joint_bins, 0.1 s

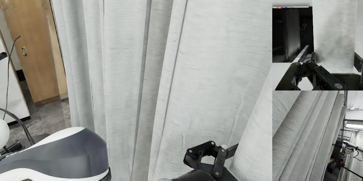R joints 69 -72 -77 -92 -18 148 -51, 593 -491 617, 97 17 -16, -17 98 0, 75. Camera 331 -636 962, 26 73 -64, 94 -34 0

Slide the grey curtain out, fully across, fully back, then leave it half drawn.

120 131 131 111 128 138 133 100
